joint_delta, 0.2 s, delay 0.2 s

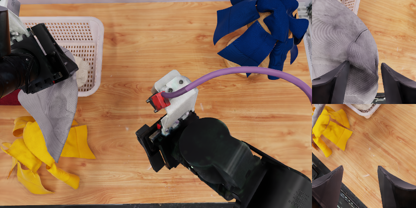R joints 54 80 92 -43 6 14, 241 6 345, 59 62 -52, 65 -75 -16, 56. L joints -15 95 116 -70 -1 -34, 370 193 336, 64 -15 -76, 21 -91 36, 51. Camera 149 1 823, 28 0 -96, -2 -100 0

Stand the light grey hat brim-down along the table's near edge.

R500497498503498498500 L437405374600435063486
